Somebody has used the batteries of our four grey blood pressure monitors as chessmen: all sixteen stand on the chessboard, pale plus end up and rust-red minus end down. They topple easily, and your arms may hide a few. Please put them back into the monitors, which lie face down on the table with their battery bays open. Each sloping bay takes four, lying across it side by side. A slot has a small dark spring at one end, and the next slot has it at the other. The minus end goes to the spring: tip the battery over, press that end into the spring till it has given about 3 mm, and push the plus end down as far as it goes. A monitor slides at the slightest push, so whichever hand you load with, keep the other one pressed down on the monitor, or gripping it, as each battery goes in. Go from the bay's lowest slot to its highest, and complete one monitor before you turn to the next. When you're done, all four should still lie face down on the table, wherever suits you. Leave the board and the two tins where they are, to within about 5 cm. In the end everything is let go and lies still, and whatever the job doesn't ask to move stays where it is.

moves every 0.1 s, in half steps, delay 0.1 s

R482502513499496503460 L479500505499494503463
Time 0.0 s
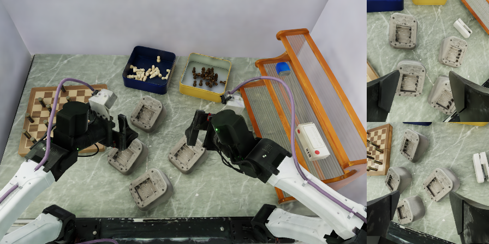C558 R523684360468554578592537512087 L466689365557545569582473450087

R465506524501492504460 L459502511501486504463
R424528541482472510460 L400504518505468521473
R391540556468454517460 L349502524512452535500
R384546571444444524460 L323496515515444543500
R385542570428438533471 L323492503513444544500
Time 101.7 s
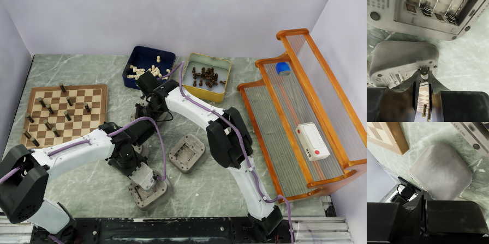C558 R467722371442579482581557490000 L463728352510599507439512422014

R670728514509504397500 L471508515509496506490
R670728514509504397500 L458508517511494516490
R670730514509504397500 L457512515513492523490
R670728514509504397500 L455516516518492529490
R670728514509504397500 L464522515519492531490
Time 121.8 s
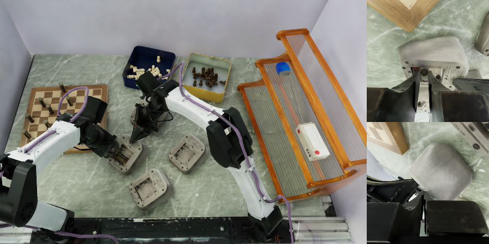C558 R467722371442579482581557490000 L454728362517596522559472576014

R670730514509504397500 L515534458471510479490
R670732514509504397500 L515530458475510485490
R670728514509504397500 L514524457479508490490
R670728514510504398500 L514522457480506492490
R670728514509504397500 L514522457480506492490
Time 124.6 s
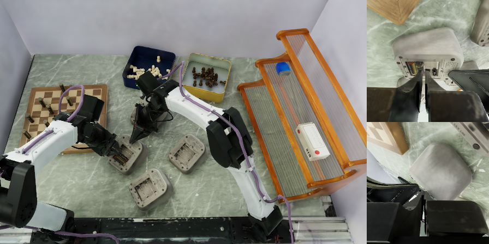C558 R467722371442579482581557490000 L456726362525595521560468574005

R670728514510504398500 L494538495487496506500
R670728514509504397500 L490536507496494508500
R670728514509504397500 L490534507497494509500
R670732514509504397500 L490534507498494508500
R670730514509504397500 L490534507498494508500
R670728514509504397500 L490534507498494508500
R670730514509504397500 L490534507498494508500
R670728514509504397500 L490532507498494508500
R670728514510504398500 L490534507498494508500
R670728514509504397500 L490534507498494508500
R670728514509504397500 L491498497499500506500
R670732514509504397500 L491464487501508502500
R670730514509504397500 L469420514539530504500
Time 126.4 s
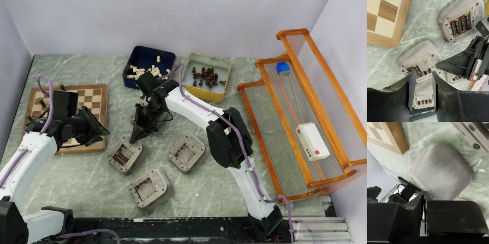C558 R467722371442579482581557490000 L443708371523579557577449539028

R670728514509504397500 L370470558593518582500
R670728514510504398500 L369448557595510588500
R670728514509504397500 L368444545587498588500
R670728514509504397500 L369448532576488586500
R670732514509504397500 L379470518557480568500
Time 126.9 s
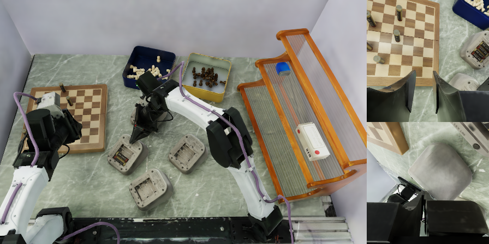C558 R467722371442579482581557490000 L418706378497543590597481512029

R670730514509504397500 L388484510544474550500
R670728514509504397500 L409508509526476531500
R670730514509504397500 L428528511513480518500
R670728514509504397500 L456540511501490509500
R670728514510504398500 L475550505495494503500
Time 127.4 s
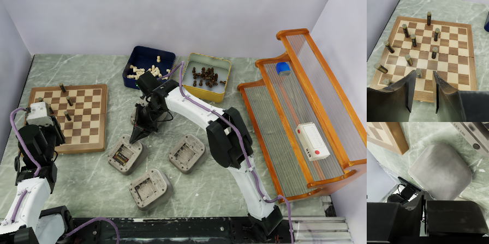C558 R467722371442579482581557490000 L403710379479530593597498523029

R670728514509504397500 L489534498
R670730514509504397500 L493510500
R670732514509504397500 L493498500507498503500
R670730514509504397500 L494500499507500503500
R670728514510504398500 L496504498
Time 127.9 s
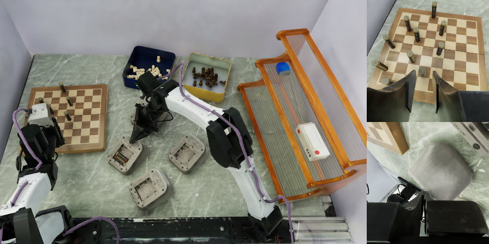C558 R467722371442579482581557490000 L402715379477534591597500524029

R670730514509504397500 L496506498
R670730514509504397500 L496506498
R670732514509504397500 L497502499
R670730514509504397500 L498498501
R670728514509504397500
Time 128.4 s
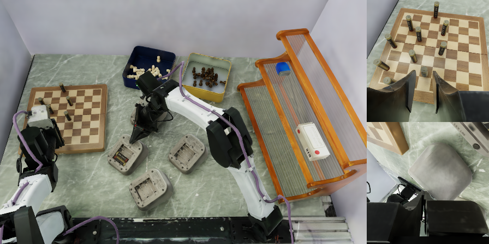C558 R467722371442579482581557490000 L401715379476532592597500525029

R670730514509504397500
R670728514509504397500
R670728514510504398500 L503504498
R670728514509504397500 L502504499
R670730514509504397500 L502504499
R670732514509504397500
R670728514509504397500
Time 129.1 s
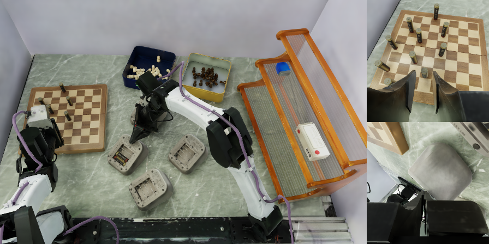C558 R467722371442579482581557490000 L401715379476531592597500525029

R670728514510504398500
R670730514509504397500
R670730514509504397500
R670734514509504397500 L498508504
R670730514509504397500 L494512509497496499500
R670728514509504397500 L493524515
R670730514509504397500 L491526518498498501500
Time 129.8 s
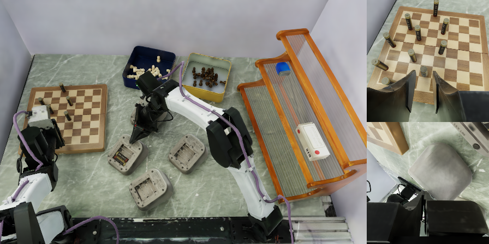C558 R467722371442579482581557490000 L401718379477534591597500525029

R670728514509504397500 L493516517501498502500
R670728514510504398500 L495508513501498502500
R670728514510504398500 L495490511505498504500
R670730514509504397500 L495486511507498503500
R670734514509504397500 L496484508507498503500
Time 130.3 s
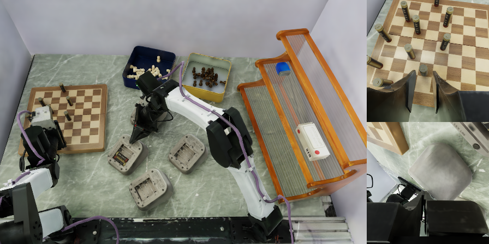C558 R467722371442579482581557490000 L400723381477538590597500525029

R670734514509504397500 L496486508507498503500
R670730514509504397500 L497488507504498502500
R670730514509504397500 L497488507
R670730514509504397500 L496490505
R670728514509504397500 L496490505
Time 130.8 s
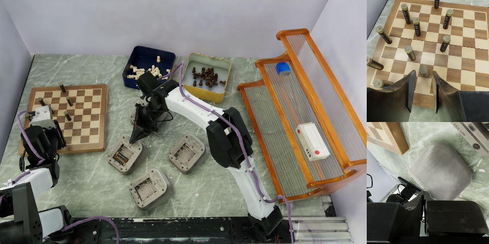C558 R467722371442579482581557490000 L400723381477537590597500525029

R670730514509504397500 L498492504
R670730514509504397500 L499490506
R670728514509504397500 L498492504
R670728514510504398500 L496492505
R670728514510504398500 L496492505
R670728514509504397500 L499492506
R670734514509504397500 L499492506
R669734512509504397500 L499492506
R670730514509504397500 L498492504
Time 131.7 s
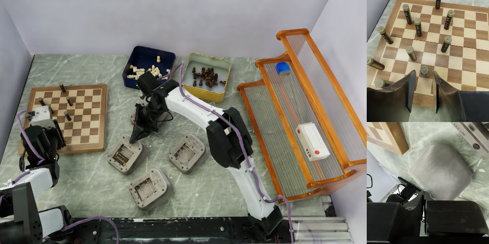C558 R467722371442579482581557490000 L400722381476537590597500526029

R670730514509504397500 L499496503
R670732514509504397500
R670728514509504397500
R670728514509504397500
R670728514509504397500 L500500500500500500471
R670728514509504397500 L500500500500500500471
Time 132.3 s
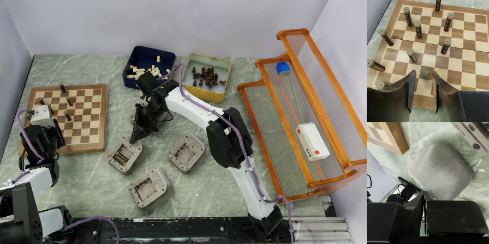C558 R467722371442579482581557490000 L399722381476536590597500526024

R670728514509504397500 L500500500500500500481
R670728514510504398500 L500500500500500500488
R670728514510504398500 L500500500500500500488
R670728514509504397500 L500500500500500500488
R670734514509504397500 L502498489493500500490
R670734514509504397500 L502498479483500500490
R670730514509504397500 L507460471464512518490
R670730514509504397500 L509426464448524534490
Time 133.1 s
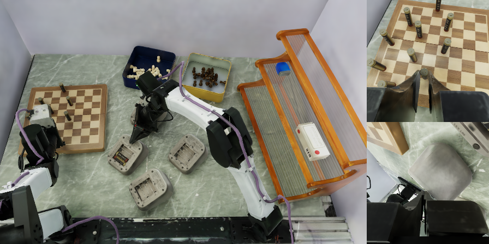C558 R467722371442579482581557490000 L399719381476538589597502525013

R670730514509504397500 L547436463436550552490
R670728514509504397500 L584476456426570558490
R670730514509504397500 L609544444416580561490
R670730514509504397500 L608574438415584564490
R670728514510504398500 L596566439425586564490
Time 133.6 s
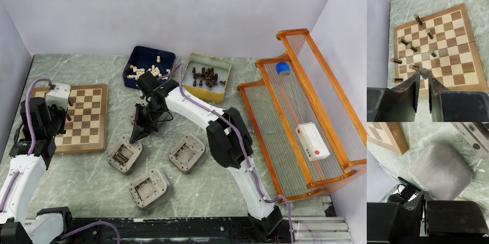C558 R467722371442579482581557490000 L412701382491551586593534489013

R670728514510504398500 L587550443437588563490
R670728514509504397500 L582538443444590560490
R670734514509504397500 L578534441449592560490
R670734514509504397500 L576534438452594557490
R670730514509504397500 L574534434454596556490
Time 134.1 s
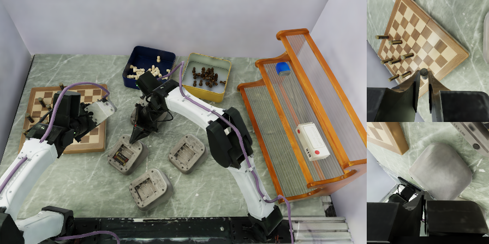C558 R467722371442579482581557490000 L431705377511574567555551434013

R670730514509504397500 L570534429457596554490
R670730514509504397500 L571532427459598550490
R670728514509504397500 L570530422464598547490
R670728514509504397500 L574528420466598543490
R670728514509504397500 L580526423472590534490
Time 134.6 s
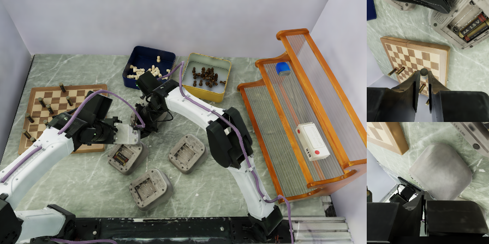C558 R467722371442579482581557490000 L450707369520588543487546412013

R670728514509504397500 L585524426479582526490
R670728514509504397500 L583534430484566516490
R670728514509504397500 L580542433488556511490
R669728512510504398500 L546562447485536510490
R670728514510504398500 L516582460482520513490
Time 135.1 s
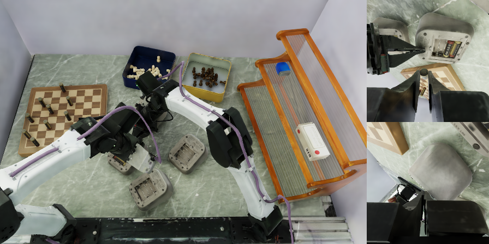C558 R467722371442579482581557490000 L467708361527591532450541424013

R670728514509504397500 L489586466479508515490
R670734514509504397500 L479578466479504515490
R670734514509504397500 L481552469482504510490
R670730514509504397500 L484540470486504507490
R670730514509504397500 L485534471486504507490
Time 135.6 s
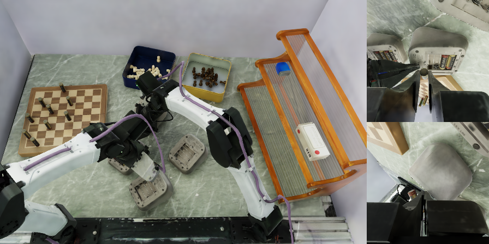C558 R467722371442579482581557490000 L469716360525593528445537426013

R670730514509504397500 L482536471484502509490
R670728514509504397500 L481536469484502509490
R670728514509504397500 L481536469484502509490
R670730514509504397500 L482532471484502509490
R670728514509504397500 L487522477487502506490
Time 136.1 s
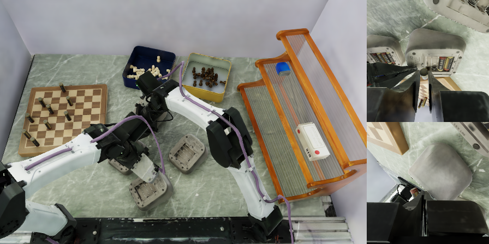C558 R467722371442579482581557490000 L468719358524594525443534425013

R670728514509504397500 L489512484491502504490
R670728514510504398500 L492506488495500503490
R670728514510504398500 L493502493
R670728514509504397500 L496498498
R670734514509504397500
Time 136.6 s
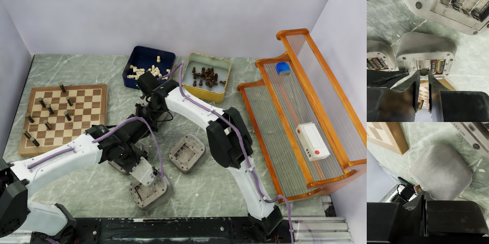C558 R467722371442579482581557490000 L467720356522595521442530424013

R670734514509504397500
R670730514509504397500
R670730514509504397500 L499496503
R670730514509504397500 L499496503
R670728514509504397500 L499496503
R670728514510504398500 L499496503
R670728514509504397500 L499496503
R670728514509504397500
R669734512509504397500
R670730514509504397500
R670728514509504397500
R670730514509504397500
R670728514509504397500 L502502503
R670728514510504398500 L503508505498500501490
R670728514509504397500 L505516507
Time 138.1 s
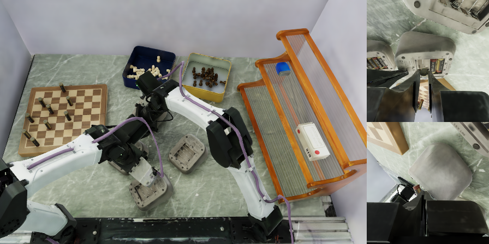C558 R467722371442579482581557490000 L467720356522595521442530424014

R670730514509504397500 L505524507496500505490
R670734514509504397500 L505530507495500506490
R670730514509504397500 L505534507493500507490
R670728514509504397500 L505528507495500506490
R670730514509504397500 L505524507
R670728514509504397500 L506516508
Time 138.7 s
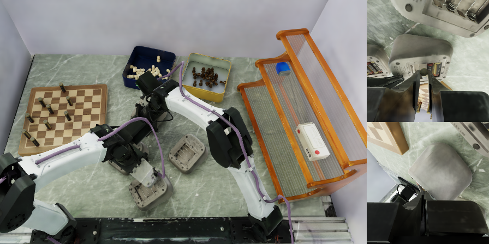C558 R467722371442579482581557490000 L466724356518597517441525423014

R670728514510504398500 L506512508
R670728514510504398500 L505512507
R669728512509504397500 L505514507
R670734514509504397500 L505514507
R669734512509504397500 L505512507
R670730514509504397500 L503510505
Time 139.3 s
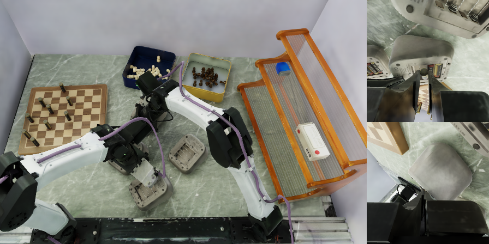C558 R467722371442579482581557490000 L467725356518597518441525423014

R670730514509504397500 L501506502
R670732514509504397500
R670730514509504397500
R670730514509504397500
R670728514509504397500 L498504501504500495490
R670728514509504397500 L497506502509500489490
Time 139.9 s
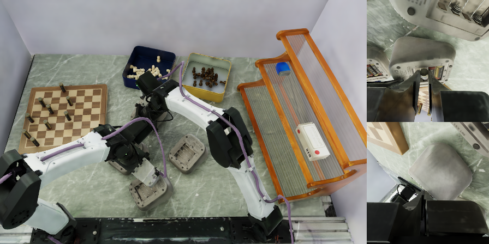C558 R467722371442579482581557490000 L467726357518597517441525423014

R670728514510504398500 L488510504508498494490
R670728514510504398500 L479510505506498498490
R670728514509504397500 L462512509505494511490
R670734514509504397500 L447514512506490520490
R670734514509504397500 L445518511509488528490
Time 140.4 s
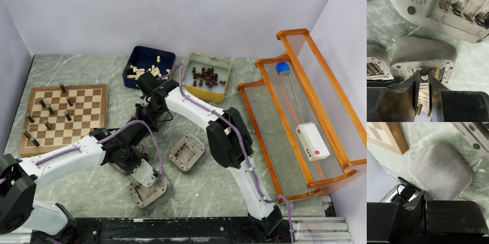C558 R467722371442579482581557490000 L467726357522595521442530424014

R670730514509504397500 L442524511512484535490
R670730514509504397500 L453530506512486535490
R670730514509504397500 L467534498511486534490
R670728514509504397500 L466532499509488530490
R670730514509504397500 L466526499504488524490
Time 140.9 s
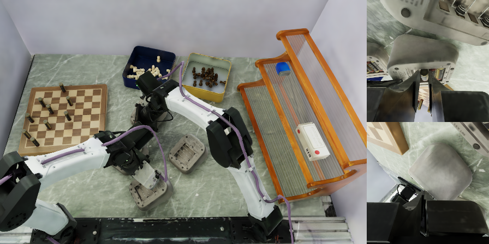C558 R467722371442579482581557490000 L467728358514595526441530425014

R670730514509504397500 L463520499503488518490
R670728514509504397500 L463520496501490516490
R670728514510504398500 L463520496500492517490
R670728514510504398500 L462520497501492519490
R670728514509504397500 L463520496501492519490
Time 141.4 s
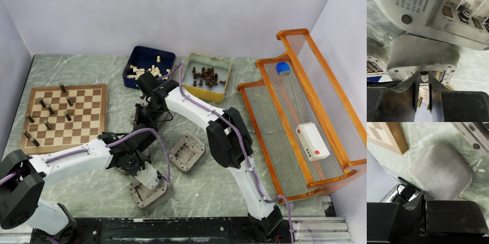C558 R467722371442579482581557490000 L467728358513595528442530424014

R670734514509504397500 L463520496500492517490
R670734514509504397500 L480508499501496509490
R670730514509504397500 L498496504502500499490
R670730514509504397500 L498496504502500499514
R670730514509504397500 L495498503500500500509
R670728514509504397500 L495498503500500500508
R670728514509504397500 L491500497
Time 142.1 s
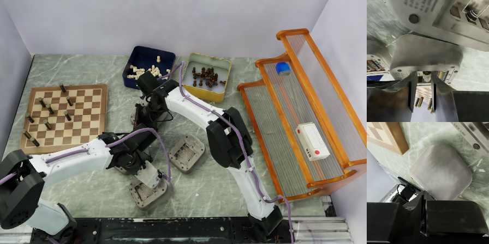C558 R467722371442579482581557490000 L467728359513594530443532424023

R670728514509504397500 L491500497
R670728514510504398500 L491500497
R670728514510504398500 L489464505507500493500
R670728514509504397500 L488428511517500483500
R670734514509504397500 L490426510517500483500
R670734514509504397500 L501440504516502484500
R670730514509504397500 L503478498507504495495
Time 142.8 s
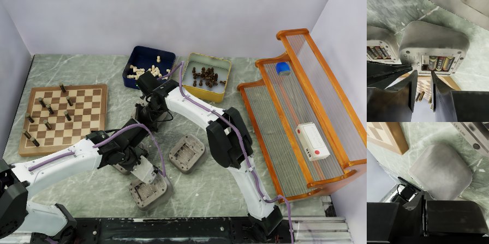C558 R467722371442579482581557490000 L465720361519591536447541426022

R670730514509504397500 L502504496499504503495
R670730514509504397500 L502514496496504505487
R670728514509504397500 L501524494493502507490
R670728514509504397500 L500540493488502511493
R670730514509504397500 L499550491486502515500
